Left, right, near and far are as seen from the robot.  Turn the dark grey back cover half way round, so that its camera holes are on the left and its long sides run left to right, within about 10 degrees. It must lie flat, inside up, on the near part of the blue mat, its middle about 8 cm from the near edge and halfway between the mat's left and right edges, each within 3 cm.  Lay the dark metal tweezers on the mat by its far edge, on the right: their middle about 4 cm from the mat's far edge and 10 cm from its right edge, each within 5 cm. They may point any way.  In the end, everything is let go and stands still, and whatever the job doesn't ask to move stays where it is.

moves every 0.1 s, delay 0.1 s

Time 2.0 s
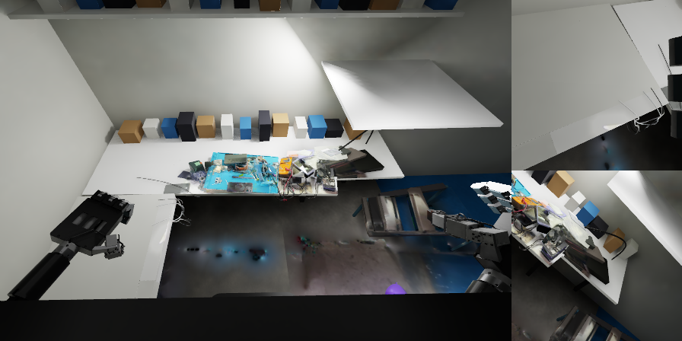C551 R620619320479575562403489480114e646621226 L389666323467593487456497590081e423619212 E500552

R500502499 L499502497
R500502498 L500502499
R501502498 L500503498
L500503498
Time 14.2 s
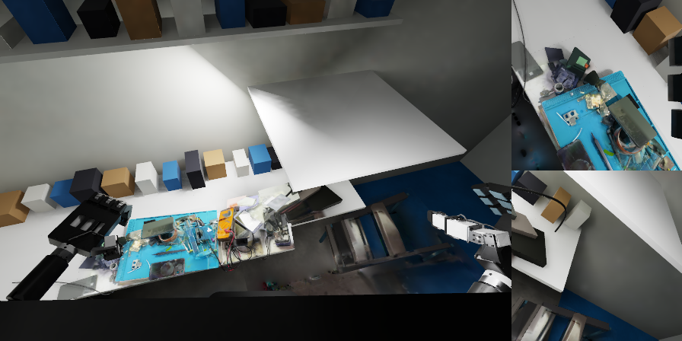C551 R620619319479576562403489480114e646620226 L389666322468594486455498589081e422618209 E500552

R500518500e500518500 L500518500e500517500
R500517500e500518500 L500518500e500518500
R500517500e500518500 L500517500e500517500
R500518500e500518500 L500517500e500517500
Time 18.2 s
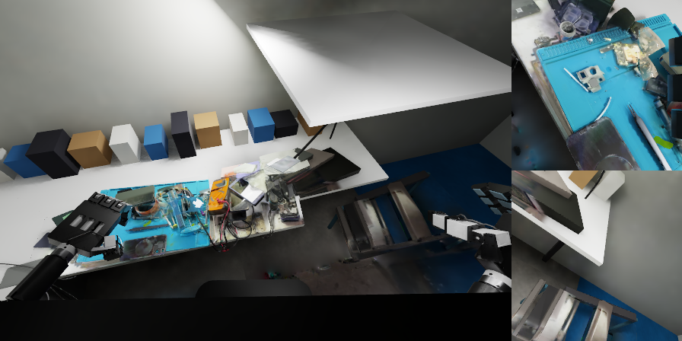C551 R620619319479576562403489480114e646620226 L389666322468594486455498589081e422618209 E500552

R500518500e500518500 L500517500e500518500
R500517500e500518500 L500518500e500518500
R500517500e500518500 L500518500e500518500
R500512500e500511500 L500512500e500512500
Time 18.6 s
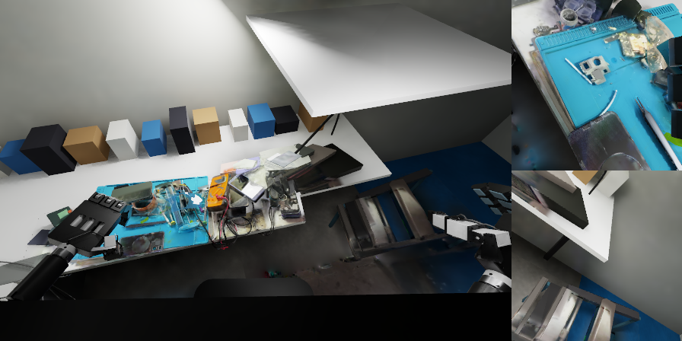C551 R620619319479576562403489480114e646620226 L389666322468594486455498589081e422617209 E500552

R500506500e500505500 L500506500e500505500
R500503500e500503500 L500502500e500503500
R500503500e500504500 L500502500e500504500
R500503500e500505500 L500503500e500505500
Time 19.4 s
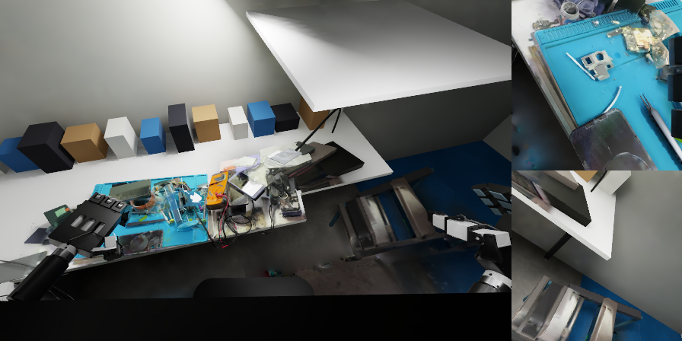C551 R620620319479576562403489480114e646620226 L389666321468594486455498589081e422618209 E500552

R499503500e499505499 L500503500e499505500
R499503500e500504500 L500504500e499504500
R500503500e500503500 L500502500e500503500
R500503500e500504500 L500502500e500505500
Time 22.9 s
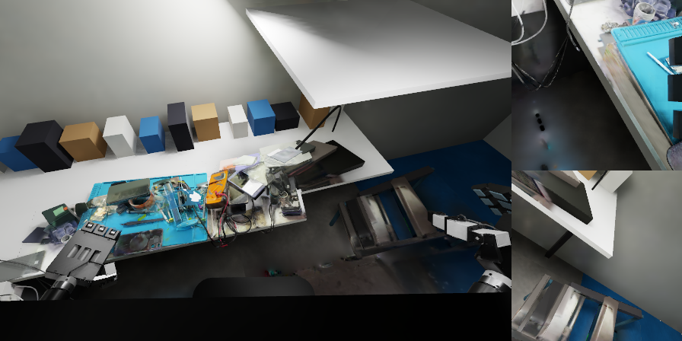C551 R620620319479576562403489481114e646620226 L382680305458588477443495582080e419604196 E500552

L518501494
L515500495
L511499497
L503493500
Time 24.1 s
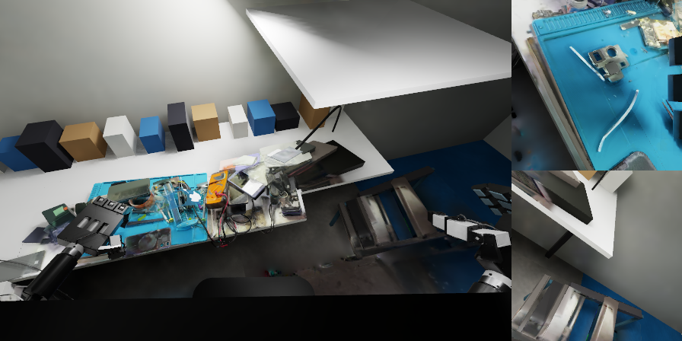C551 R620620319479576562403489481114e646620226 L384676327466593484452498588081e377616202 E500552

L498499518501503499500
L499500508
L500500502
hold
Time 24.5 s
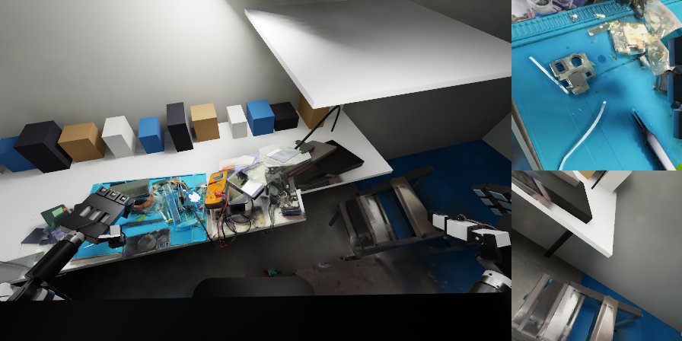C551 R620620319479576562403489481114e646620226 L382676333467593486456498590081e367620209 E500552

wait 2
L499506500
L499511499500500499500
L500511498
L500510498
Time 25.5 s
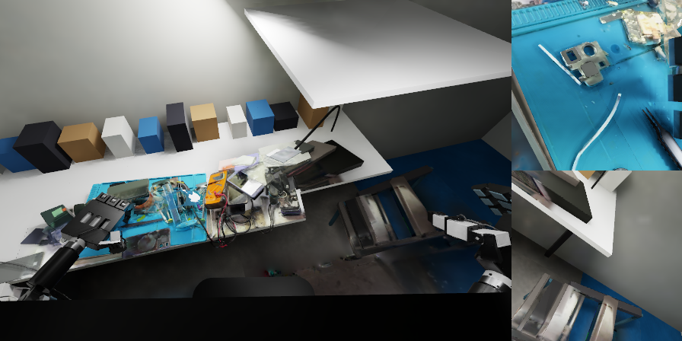C551 R620620319479576562403489481114e646620226 L382680330469594486455498589081e374620207 E500552

L497501487
L498501487
L499494495
L499487502
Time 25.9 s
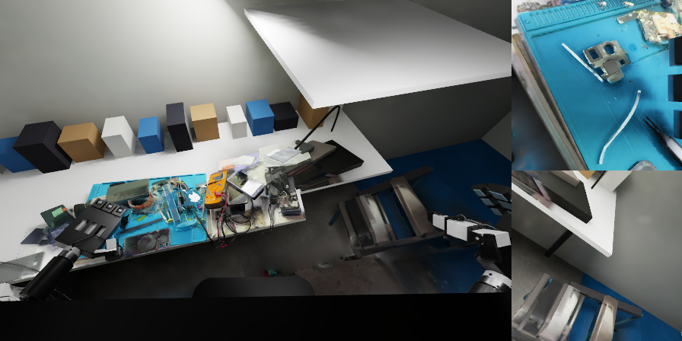C551 R620620319479576562403489481114e646620226 L381680325469594486455499589081e378618203 E500552

L501491509501501496487
L503497514501502493487
L504502519501503490481
L505505522502505488479
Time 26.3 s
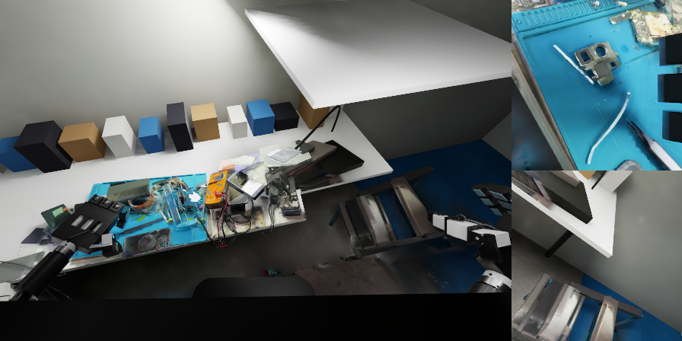C551 R620620319479576562403489481114e646620226 L382678328476596487457501590056e373618205 E500552

L505506522503505488483e496517523
L505506522503504488480e502519523
L504505517502503492493
L503502512501502494490
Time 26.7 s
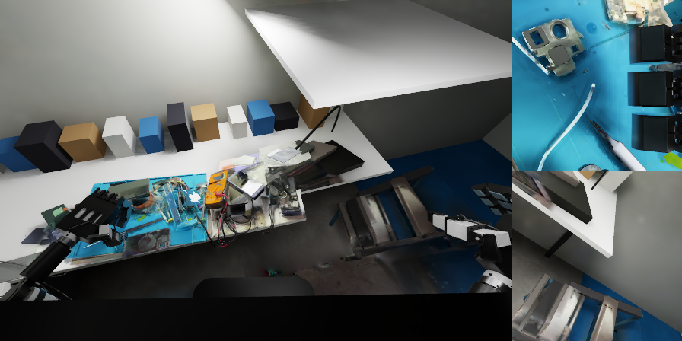C551 R620620319479576562403489481114e646620226 L383681338493599491463505593016e369625214 E500552

L502501506500501497500
Le506504502
Le507503501
hold
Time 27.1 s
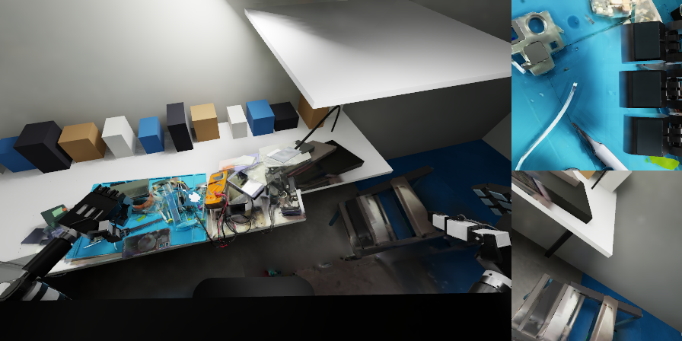C551 R620620319479576562403489481114e646620226 L385680340496600492465506593017e369626217 E500552

hold
hold
hold
hold
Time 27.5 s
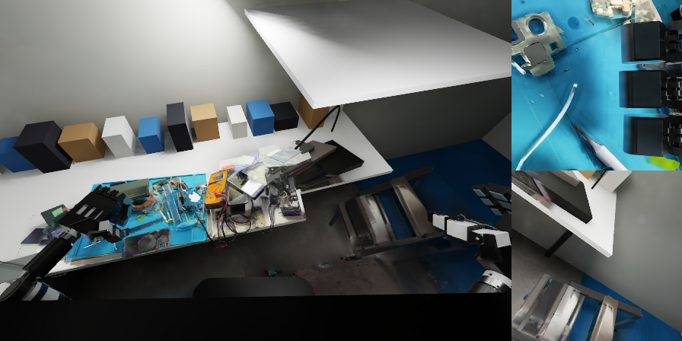C551 R620620319479576562403489481114e646620226 L385680340496600492465506593017e371627217 E500552

L500507501501496500500
L501513502501493500500
L502512501500495499500
L501509501
L500507500
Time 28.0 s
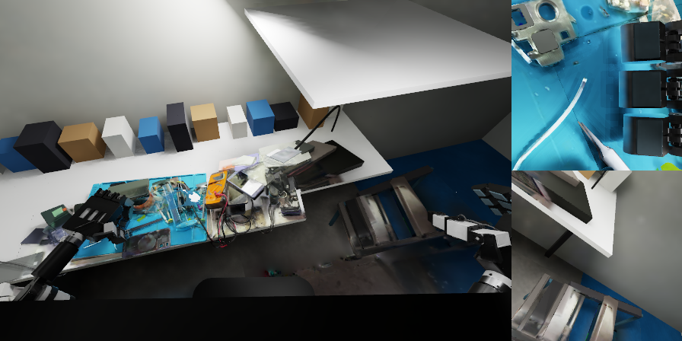C551 R620620319479576562403489481114e646620226 L384685340496600493458505591017e378629218 E500552

L501505500e510504503
L501504500e509504503
L500503500
L500502500
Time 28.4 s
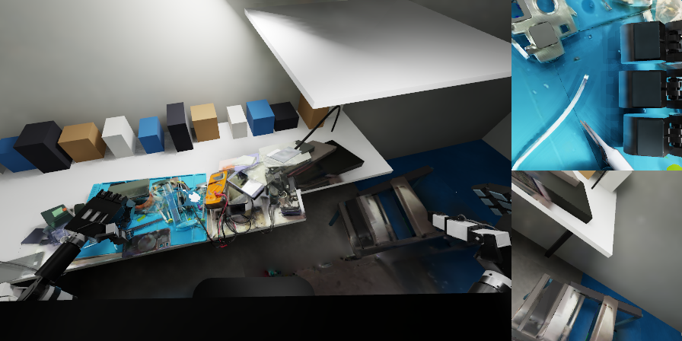C551 R620620319479576562403489481114e646620226 L385686341496600493459505591016e380630218 E500552

L500502500
hold
hold
hold
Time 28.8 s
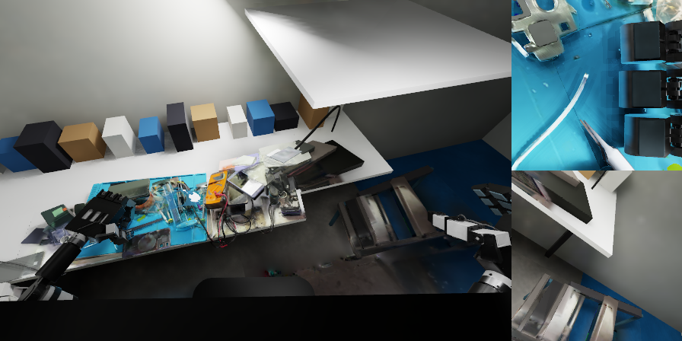C551 R620620319479576562403489481114e646620226 L385686341497600493459505591016e380630219 E500552

hold
L500501500500500501493
L499501500500500501493
hold
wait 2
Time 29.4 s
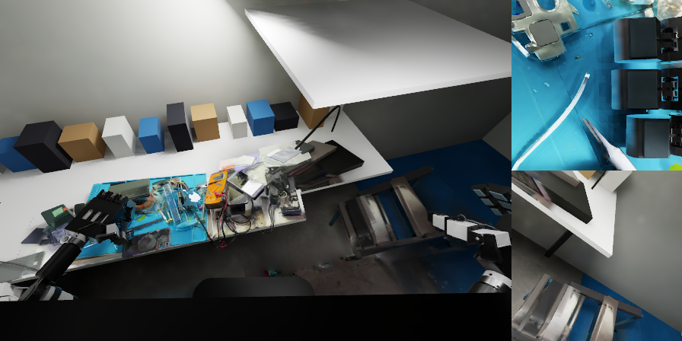C551 R620620319479576562403489481114e646620226 L385687341496600493459505591007e381630219 E500552

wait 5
L500499500
hold
L500498500
L500496500
L500495500
L501494500
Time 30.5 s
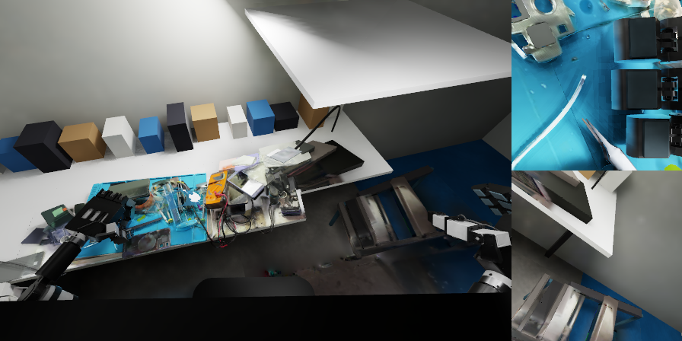C551 R620620319479576562403489481114e646620226 L385685341496600493458505591007e380630218 E500552

L501493500
L500491500
L500490500
L500489500
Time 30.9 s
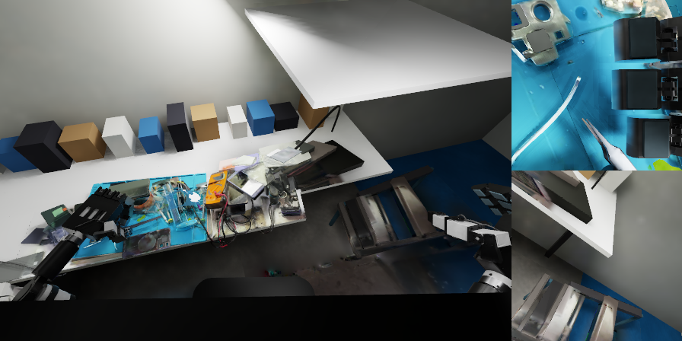C551 R620620319479576562403489481114e646620226 L385682341497600493458505591007e379629217 E500552

L500494500
hold
hold
hold
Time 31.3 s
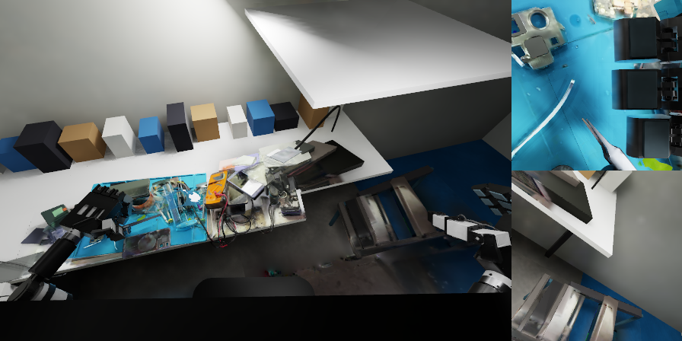C551 R620620319479576562403489481114e646620226 L385680341496600493458505591007e377628216 E500552

L500496500
L500493500
L500487499
L500481499
L500476500
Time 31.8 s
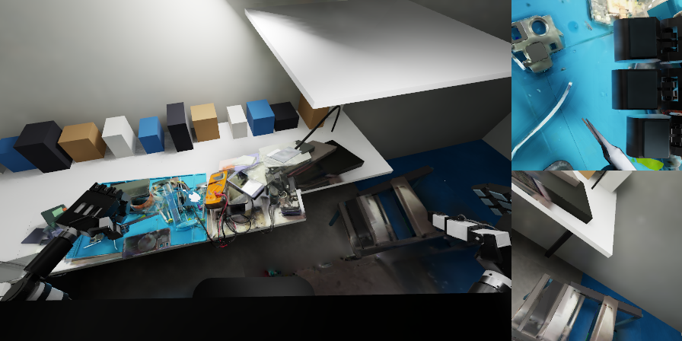C551 R620620319479576562403489481114e646620226 L385676341497600493458505591007e374627215 E500552

L500474501
L502478504500501500500
L505482507
L508488513500502501500
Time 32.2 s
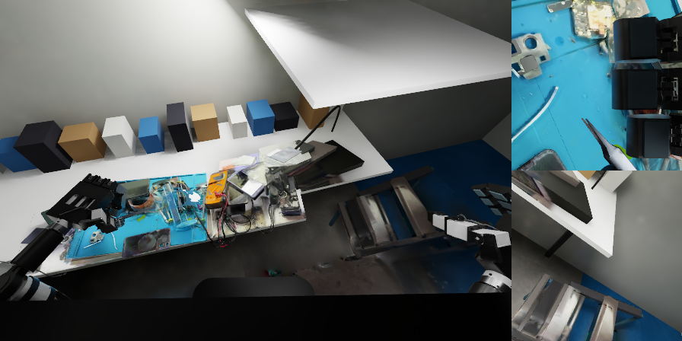C551 R620620319479576562403489481114e646620226 L386665342497600493459505591007e364623215 E500552

L511493518500503501500
L514497521500504500500
L515499524500504500500
L516500525500504500500
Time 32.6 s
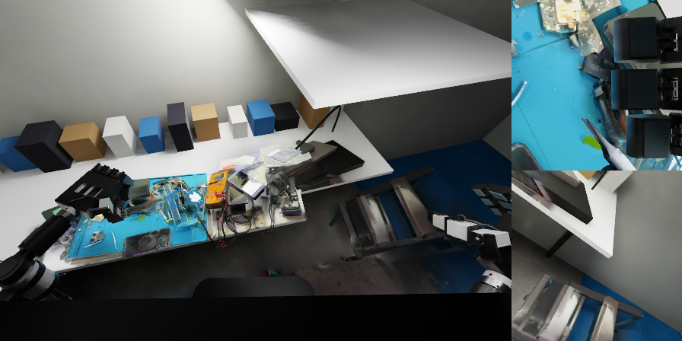C551 R620620319479576562403489481114e646620226 L392663351497600492464506593007e352623227 E500552

L516499525500504501500
L516499524500504500500
L516500524501504500500e491504533
L516500525501503500500
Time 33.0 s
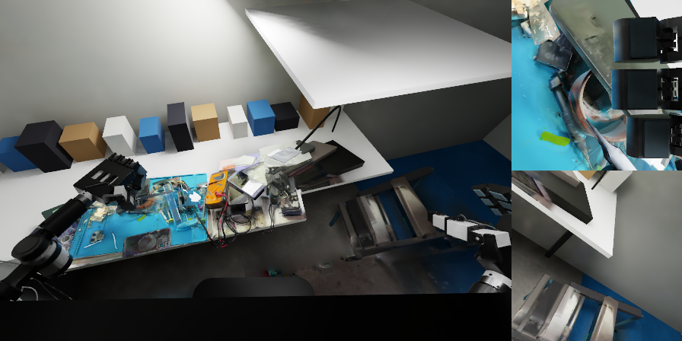C551 R620620319479576562403489481114e646620226 L398663360495600493469506595007e345624240 E500552

L517499525500503499500
L516498525500504500500
L515498524500504500500
L516499524500504500500
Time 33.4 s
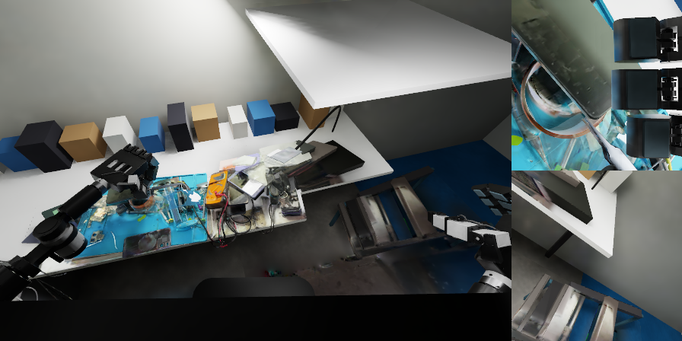C551 R620620319479576562403489481114e646620226 L405663370495600493474506596007e343625254 E500552

L516499525501504500500
L516499525501503500500
L516499524500503500500
L516498525500504500500
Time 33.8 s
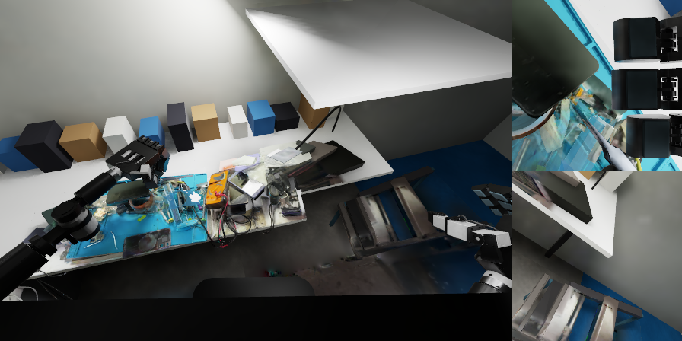C551 R620620319479576562402489481114e646620226 L412663382495600493480506598007e345625269 E500552

L516498526500504500500
L516498525500504500500
L516498525501503500500
L516500523501503499500e520506520
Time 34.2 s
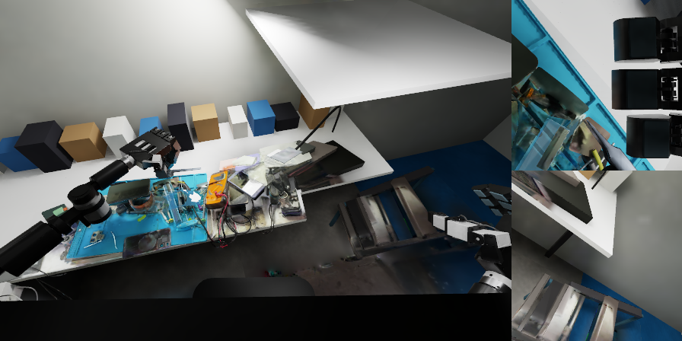C551 R620620319479576562402489481114e646620225 L418663392494600493485506599007e348624280 E500552

L514502521500503499500
L510510515
L507515510500501500500
L505519504
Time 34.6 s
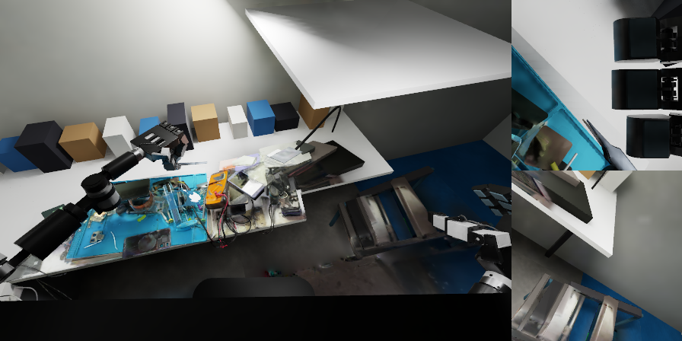C551 R620620319479576562402489481114e646620226 L423666401494600495488505599007e357627287 E500552

L502521501e527516492
L501515500e521512493
L500509500
L501504499
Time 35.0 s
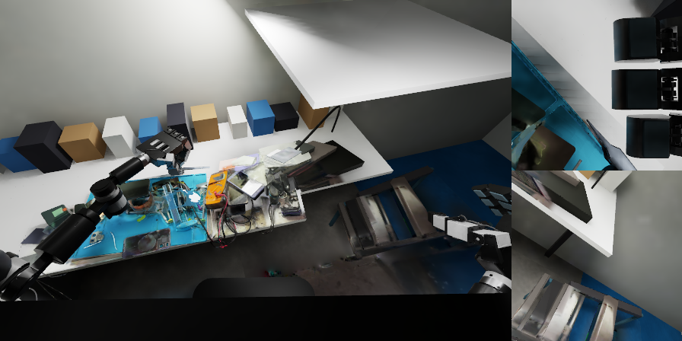C551 R620620319479576562402489481114e646620225 L423673401494600494488505599007e365632286 E500552

hold
hold
hold
L499503499
L497505499
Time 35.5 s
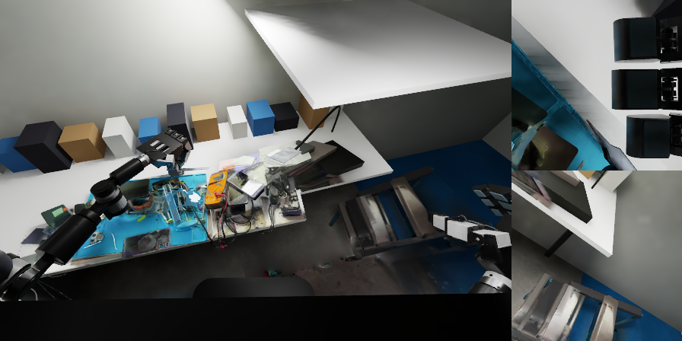C551 R620620319479576562402489481114e646620225 L423673401494600495489505599007e366632285 E500552

L496510498
L496516497
L498515498
L500511499
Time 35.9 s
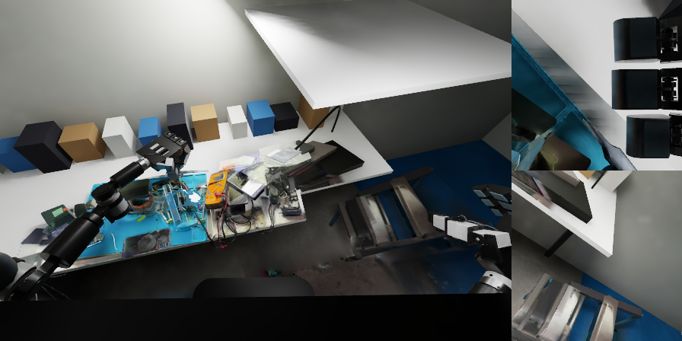C551 R620620319479576562402489481114e646620225 L421678400493600495489504599007e369634284 E500552

L501508499
L501506500
L500503500
hold
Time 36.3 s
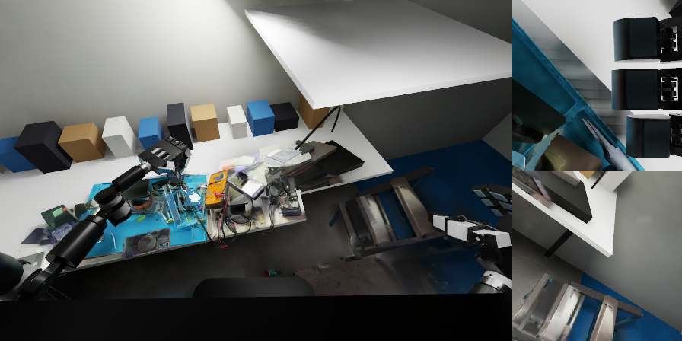C551 R620620319479576562402489481114e646620225 L421682399494600494488505599007e372635283 E500552

hold
hold
L500500500500500500517
L500500500500500500517
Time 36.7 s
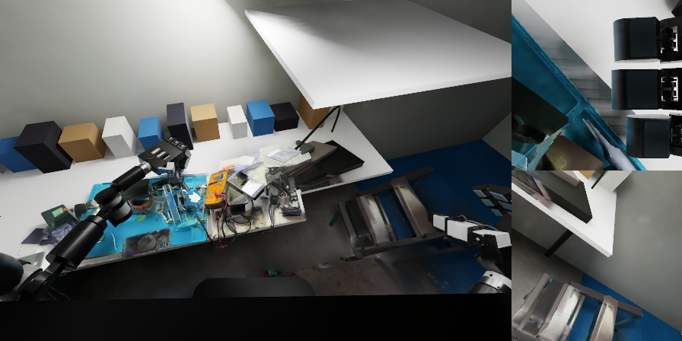C551 R620620319479576562402489481114e646620225 L421682399494600494488506599014e372635283 E500552

hold
hold
hold
hold
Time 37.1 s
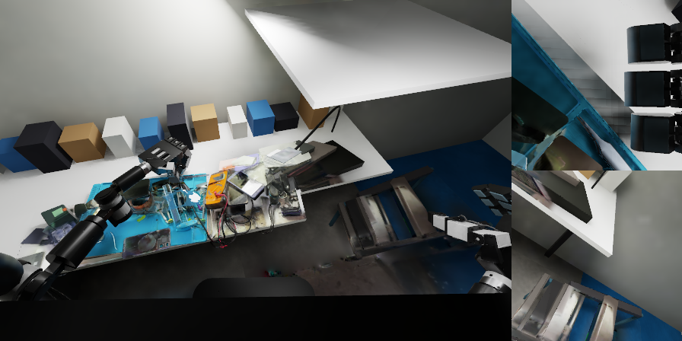C551 R620620319479576562402489481114e646620225 L421682399494600494488506599023e372635283 E500552

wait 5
L500495500
L500489500
L499479501
L499471502
L497460503501501501517
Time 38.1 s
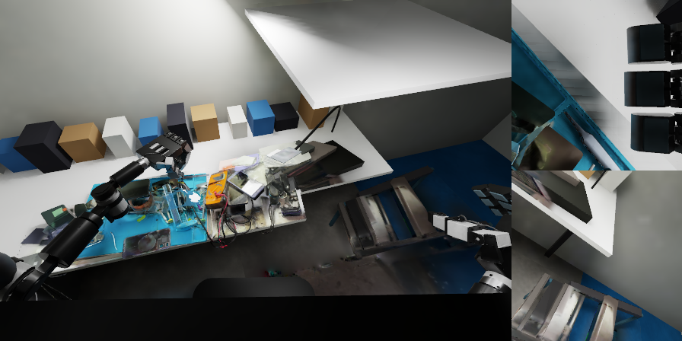C551 R620620319479576562402489481114e646620225 L422675400496600494489506599023e366632284 E500552

L496453503501502501517
L492464496504507503500
L488477488506512505500
L485489470508522505513
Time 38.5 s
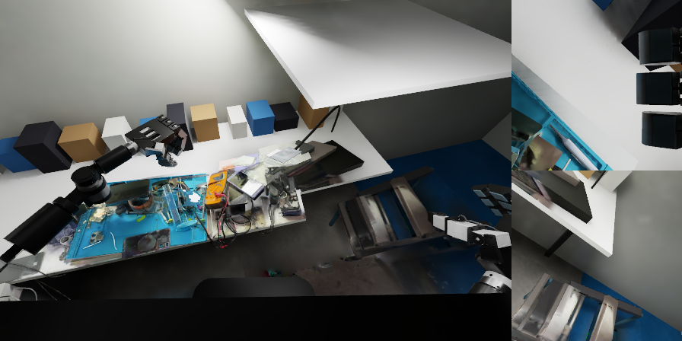C551 R620620319479576562402489481114e646620226 L420657398492600499499501600040e349623287 E500552

L479497458511531507512
L477498448512536508516
L473498444514540510515
L472497443513541510517
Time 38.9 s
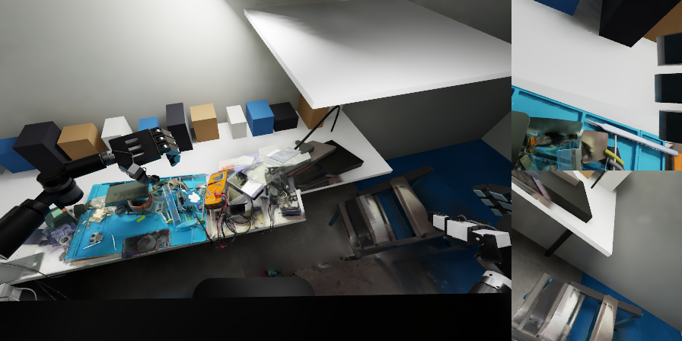C551 R620620319479576562403489481114e646620226 L411656380484596523544486589065e341619284 E500552

L471497444514541510513e483478511
L475498445514542508517e491481516
L478501447512542508514
L490504454508542505500
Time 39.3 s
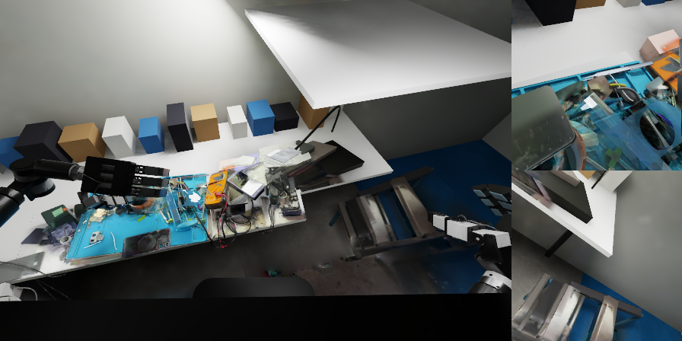C551 R620620319479576562403489481114e646620226 L400656356495586550589481541093e335610290 E500552

L500509459504542502500
L509511464502543500500
L512512466500543501500
L511513473500534501500
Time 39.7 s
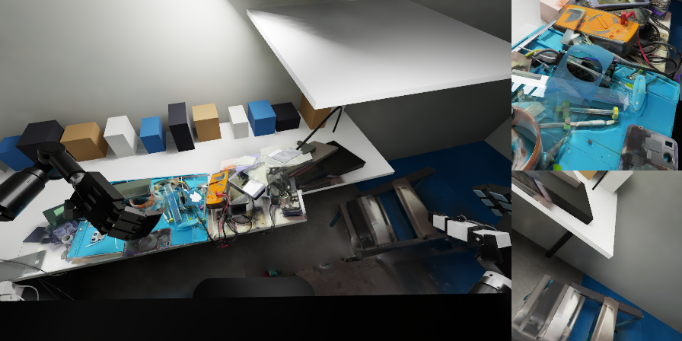C551 R620620319479576562402489481114e646620225 L401661336530583547594483470094e348608306 E500552

L508516479500527500500
L504525488499515501500
L502532496499506501500e516496512
L500525498e509494509
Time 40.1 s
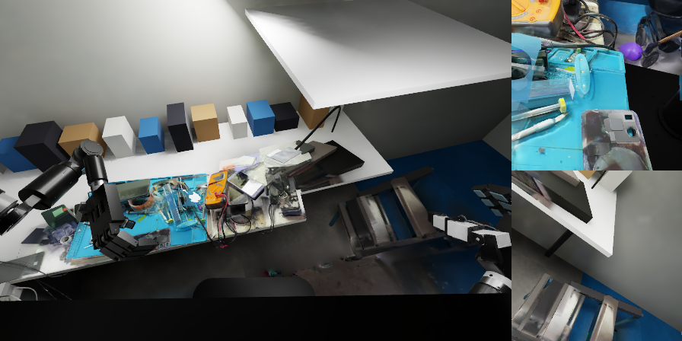C551 R620620319479576562402489481114e646620226 L404669330542582538583482447094e359609314 E500552

L498516500
L500508500
L500502499
hold
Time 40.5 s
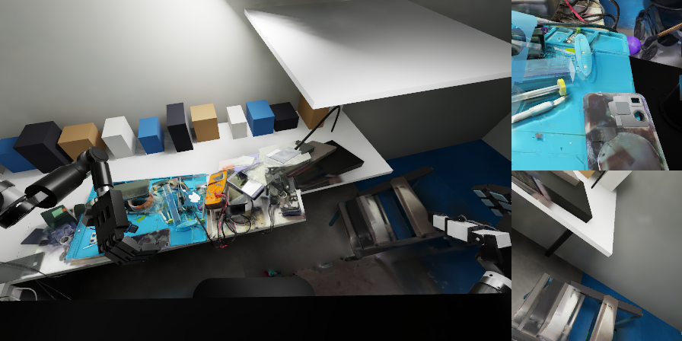C551 R620620319479576562402489481114e646620225 L403675330541583537583483447094e362607317 E500552

hold
hold
R500501501e500501500 L500501500e498502499
R500502501e500502500 L500502500e498503499
R500503500e501503500 L500503500e498503499
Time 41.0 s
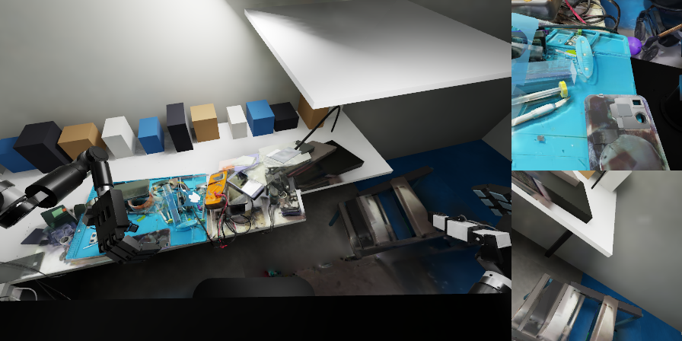C551 R620620319479576562403489481114e646620226 L403675331541583538583483447094e362608317 E500552

R500503500e500504500 L500503500e497504499
R500503500e500505500 L500503500e496504499
R500503500e500506499 L500503500e495505499
R500504500e500504500 L500503501e498504499
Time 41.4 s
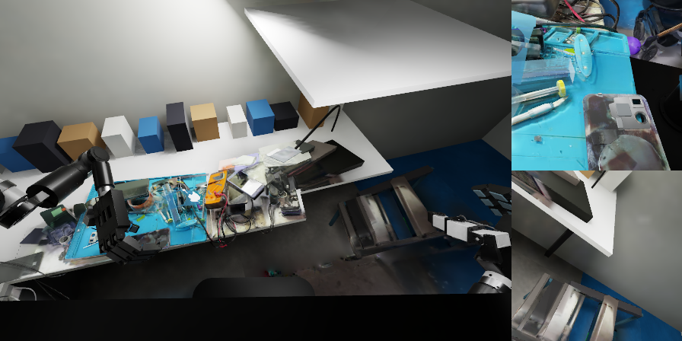C551 R620620319479576562403489481114e646620226 L404675330542583537583482446094e363607317 E500552

R500503500e500503500 L500503500e498503499
R500503500e500503500 L500503500e497504498
R500503500e500504500 L500503500e496504498
R500503500e500505499 L500503499e495504498
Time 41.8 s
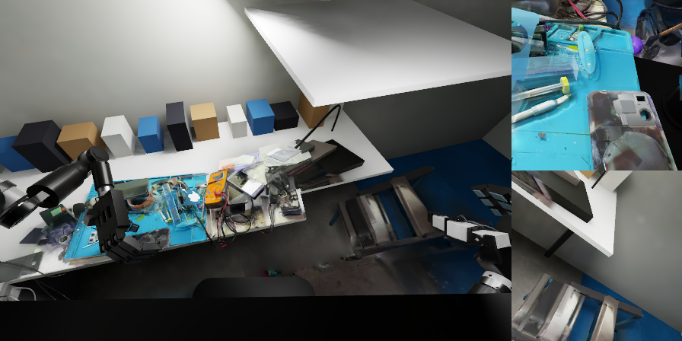C551 R620620319479576562403489481114e646621226 L403676331541583538583483446094e363608317 E500552

R500503500e500506499 L500503500e494505498
R499504501e500504500 L500503501e497504499
Re500502500 Le497502498
Re500501500 Le497502498
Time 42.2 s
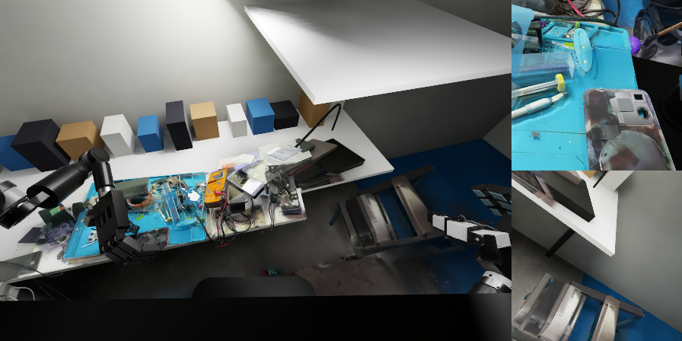C551 R620620319479576562403489480114e646620226 L404676330542583537583483446094e363608317 E500552

Re500501499 Le497502498
Re500501499 Le497502498
Re500501500 Le496501499
hold
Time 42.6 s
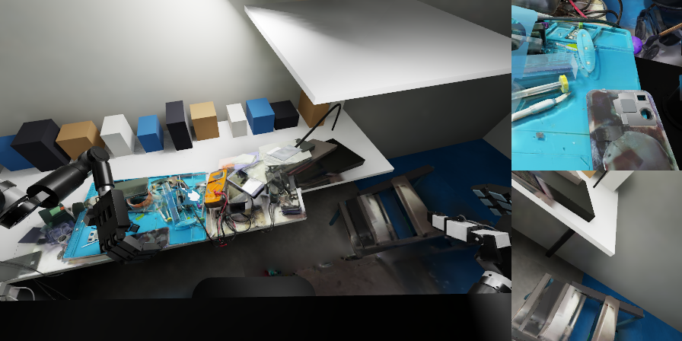C551 R620620319479576562403489480114e646620226 L404675331542583538583483446094e363608317 E500552

hold
hold
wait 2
L504503503
L507505507501499501500
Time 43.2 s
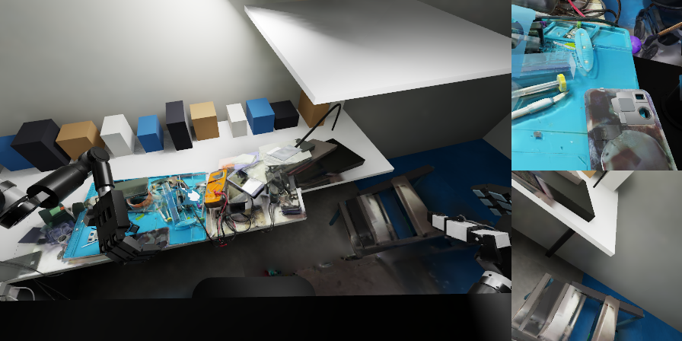C551 R620620319479576562403489480114e646620226 L404676331542583537583483447094e364608317 E500552

L506506506
L503508503
L500506501500496500500
L499503500500492500500
